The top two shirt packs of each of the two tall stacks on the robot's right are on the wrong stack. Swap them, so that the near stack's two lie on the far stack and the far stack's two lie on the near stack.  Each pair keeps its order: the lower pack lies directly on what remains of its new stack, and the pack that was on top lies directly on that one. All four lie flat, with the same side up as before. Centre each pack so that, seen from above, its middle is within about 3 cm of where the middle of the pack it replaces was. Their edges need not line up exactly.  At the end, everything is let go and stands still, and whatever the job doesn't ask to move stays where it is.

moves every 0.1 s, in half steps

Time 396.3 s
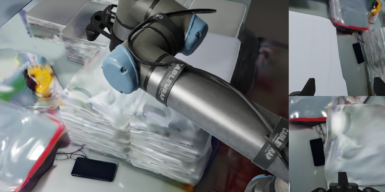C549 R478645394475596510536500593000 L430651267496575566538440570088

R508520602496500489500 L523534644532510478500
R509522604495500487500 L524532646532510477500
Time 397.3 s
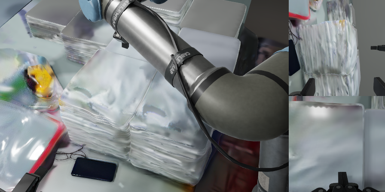C549 R483654440494600502537500593000 L440666332528529592517405525088

R509536598496500489500 L524532641532510477500
R509548593496500491500 L523534639532510477500
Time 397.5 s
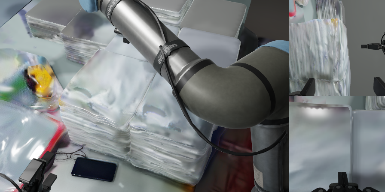C549 R483657449498600501537500593000 L442668345532517593511402514088

R508560579498500494500 L522530620526508479500
R504564569 L517526603523508482500
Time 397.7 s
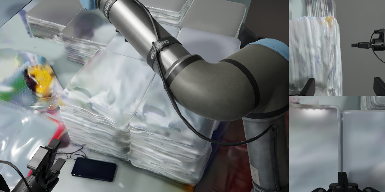C549 R484663456500600500537500593000 L444671356535507593505400506088

R503552544 L511516566514504488500
R501536530 L508512546510504492500
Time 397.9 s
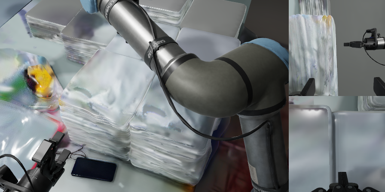C549 R484667460500600500537500593000 L445672362537501593501400501088

R501516513 L503508518
R500510506 L501504508
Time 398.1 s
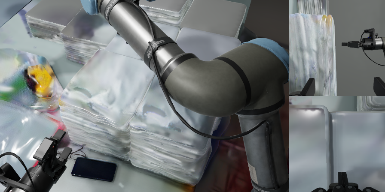C549 R484668461500600500537500593000 L446673364537500593500400500088

hold
hold
hold
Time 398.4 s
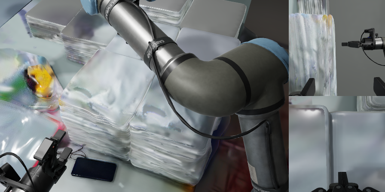C549 R484669461500600500537500593000 L446673364537500593500400500088

R501512502 L503510507500498500474
R501524502 L505520513500498500474
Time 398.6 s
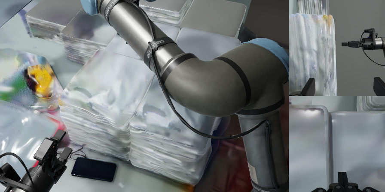C549 R484669461500600500537500593000 L446673364537500593500400500080

R501550502 L513532527500498500474
R499564503 L516534535500500500490
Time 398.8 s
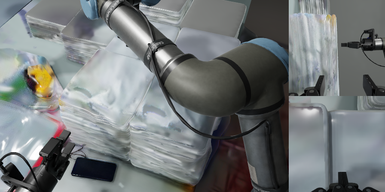C549 R484674461500600500537500593000 L447676367536500593500400500061

R501562502 L517530538
R501550502 L515522537
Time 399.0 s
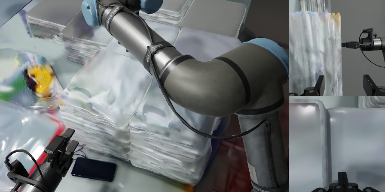C549 R484679461500600500537500593000 L448679370537500593500400500062

R498534494 L514514535
R496524489 L515510537
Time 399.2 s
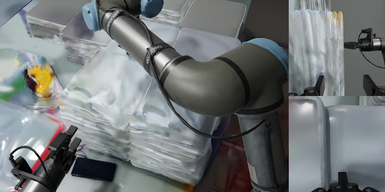C549 R484683461500600500537500593000 L450680373537500593500400500062

R491512478 L515506537
R489500472 L516506539
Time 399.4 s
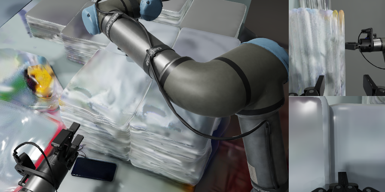C549 R483684459500600500537500593000 L451680376537500593500400500062

R484498461 L516504539
R481496454 L515504537
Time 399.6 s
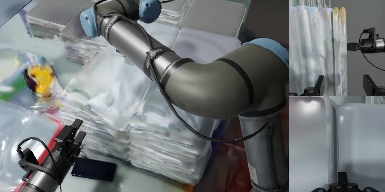C549 R482684455500600500537500593000 L452680380537500593500400500062

R479498448 L513502533
R479496448 L512504530
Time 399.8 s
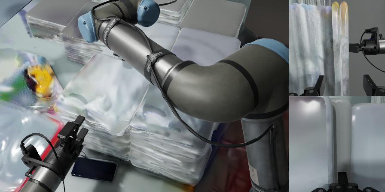C549 R481684452500600500537500593000 L453681382537500593500400500062

R482498455 L507502519
R485496463 L504502509
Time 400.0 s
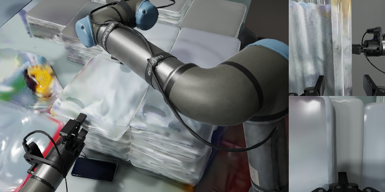C549 R479684447500600500537500593000 L454681384537500593500400500062

R492498480
R496498491
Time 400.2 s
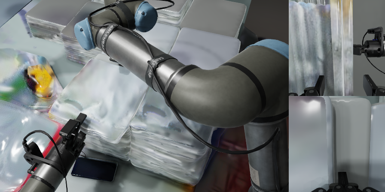C549 R478684445500600500537500593000 L454681384537500593500400500062

hold
hold
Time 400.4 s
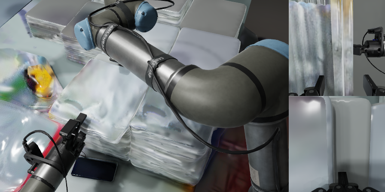C549 R478684445500600500537500593000 L454681384537500593500400500062

R501488504 L500502500500500500460
R504478509 L500504500500500500460
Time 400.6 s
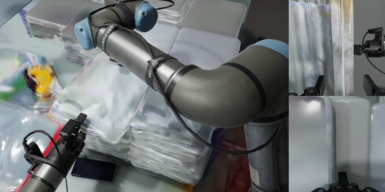C549 R478683445500600500537500593000 L454681384537500593500400500062

R516458507 L500504500500500500460
R529448501 L500502500500500500460
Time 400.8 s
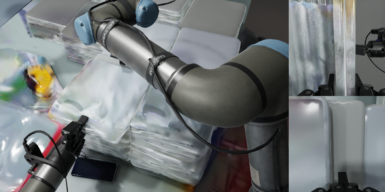C549 R479679446500600500537500593000 L454681384537500593500400500027

R549428487 L500500500500500500470
R561414480 L500498500500500500478
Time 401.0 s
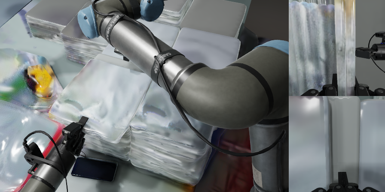C549 R484673445500600500537500593000 L454681384537500593500400500021

R576422463502500499540 L500498500500500500480
R581440455502500499540 L500498500500500500480
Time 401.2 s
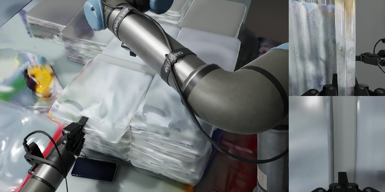C549 R491666442500600500537500593006 L454682384537500593499400500021

R594470434500500500540 L500498500501500502480
R602486421500502500540
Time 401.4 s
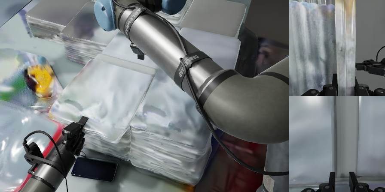C549 R499663436500600500537500593030 L454682384537500593500400500021

R610500409500502500540 L500490500
R613500405500502500540 L500482500
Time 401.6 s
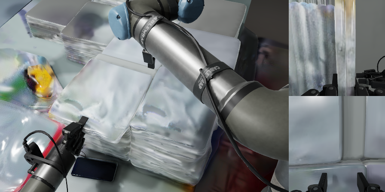C549 R509663427500600500538500593055 L454681384537500593500400500021

R617500404500502500538 L498462501
R616500402500502500526 L497450499
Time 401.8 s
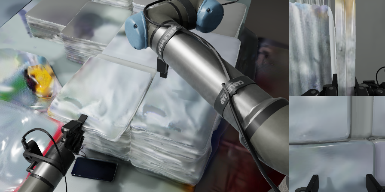C549 R517663421500600500538500593073 L454679384537500593500400500021

R614500403500502500514 L488446503
R617502404 L479452506
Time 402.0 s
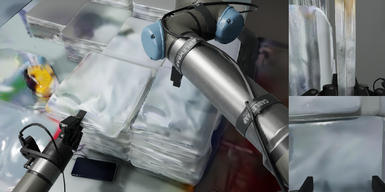C549 R530663410500600500539500592087 L453673385537500593500400500021

R617502404500504500500 L458468514500498500490
R617502404 L447478519
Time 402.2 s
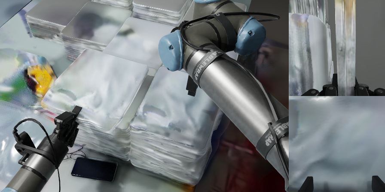C549 R540664401500600500539500592087 L450670386536500593500400500021

R602504421 L440490522
R590508434 L442498521500498500490
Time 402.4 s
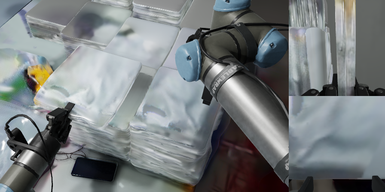C549 R549664394500600500540500592087 L444669388536500593500400500021

R574516453 L457500515
R571518461 L468502511
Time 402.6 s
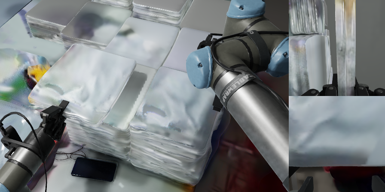C549 R556665389500600500540500592087 L441668390535500594500400500021

R552516475 L484502504
R541512484 L492502501
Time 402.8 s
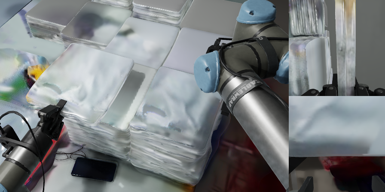C549 R561667387500600500540500592087 L439668390535500594500400500021

R519508493
R508504499
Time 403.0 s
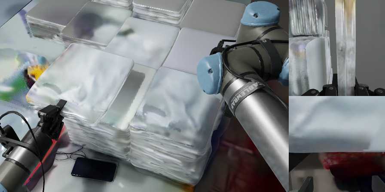C549 R562668386500600500540500592087 L439668390535500594500400500021

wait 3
R500508500
R500518500
